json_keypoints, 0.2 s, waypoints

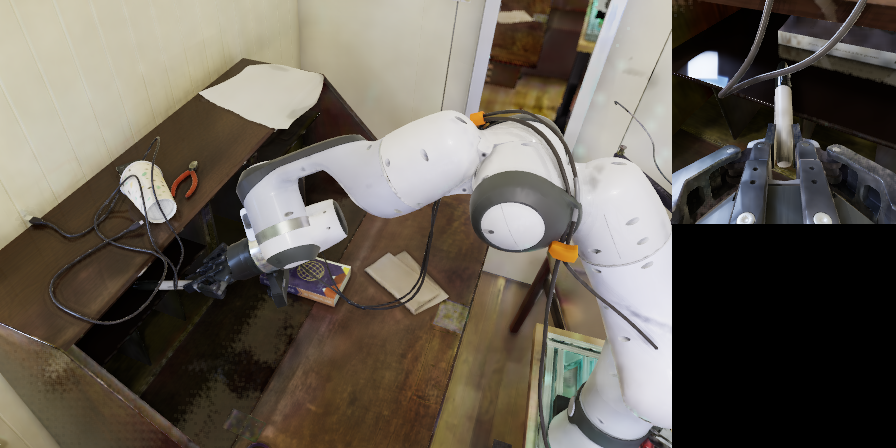R 796 10 151, 81 32 -50, 36 -93 -1, 16. Camera 294 555 945, 25 -69 -68, -94 -33 0
{"arm": {"points": [699.0, -28.3, 210.8, 789.3, 26.9, 151.6, 802.4, -6.8, 151.1]}}

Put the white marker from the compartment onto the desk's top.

{"arm": {"points": [643.1, -44.7, 223.4, 737.6, 2.2, 165.4, 744.8, -16.6, 165.4]}}
